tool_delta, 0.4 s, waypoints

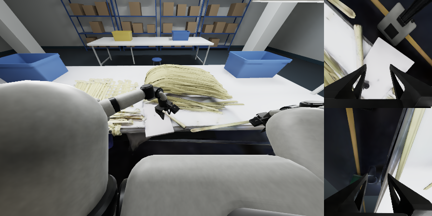R 629 505 320, 9 100 0, -16 1 99, 49. L 28 472 391, 19 97 -18, -70 1 -71, 59. Base. Camera 586, 0 71 70, 100 0 0

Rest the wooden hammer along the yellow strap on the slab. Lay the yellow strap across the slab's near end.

R500500500500500500501 L500500500500500500501 B520495500
